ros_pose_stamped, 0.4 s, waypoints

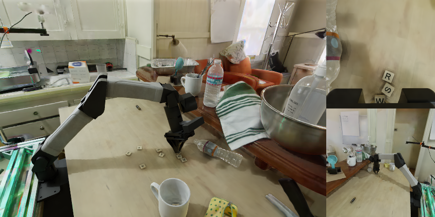R 470 -177 15, 10 -45 -89, -98 -22 0, 15. Camera 125 -590 488, 48 74 -47, 85 -53 3
pose: {position: {x: 0.4699, y: -0.1769, z: 0.0148}, orientation: {x: 0.759, y: -0.606, z: 0.188, w: 0.149}}
gripper: {position: 0.0149}

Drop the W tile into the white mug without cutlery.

pose: {position: {x: 0.4474, y: -0.2061, z: 0.0831}, orientation: {x: 0.728, y: -0.622, z: 0.236, w: 0.166}}
gripper: {position: 0.0089}
